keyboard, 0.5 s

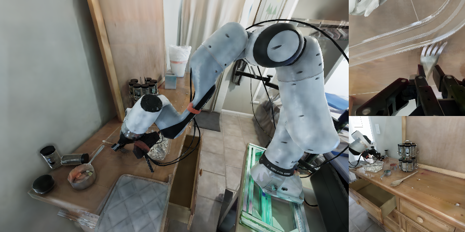R -225 493 468, -49 84 23, -45 -2 -89, 18. Camera 817, 3 55 84, 100 -6 0

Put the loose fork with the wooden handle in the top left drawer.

> d27 r51 s61 k1 e5 l5 x18
